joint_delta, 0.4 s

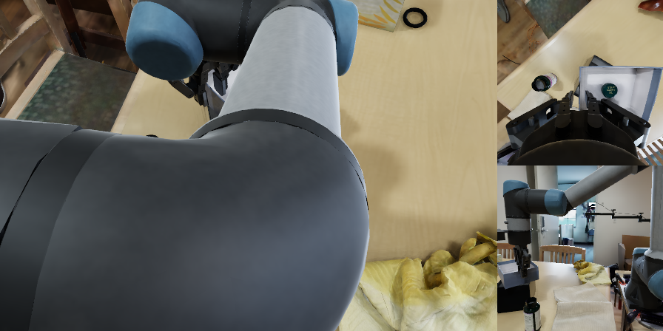R joints -178 -84 115 -122 -92 -47, 479 147 161, 3 -3 -100, 76 -65 4, 26. Camera -13 -2 796, 50 9 -86, 20 -98 1

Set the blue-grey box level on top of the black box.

R501447417629498501544
